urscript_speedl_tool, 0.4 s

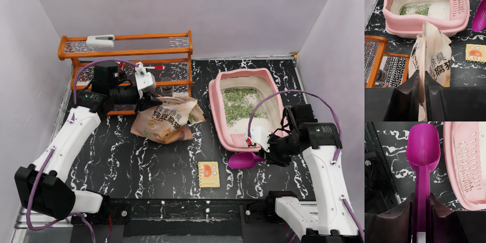R 272 752 308, -43 89 17, 20 -9 98, 20. L -82 659 472, 91 34 25, 21 14 -97, 6. Camera 934, -1 86 51, 100 1 0

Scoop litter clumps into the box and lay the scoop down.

speedl(in_tool([-0.005, 0.003, 0.005, 0.03, -0.01, 0.00]), a=5) # right
rq_move(255) # right
speedl(in_tool([-0.064, -0.008, -0.026, -0.03, 0.11, -0.22]), a=5) # left
rq_move(255) # left
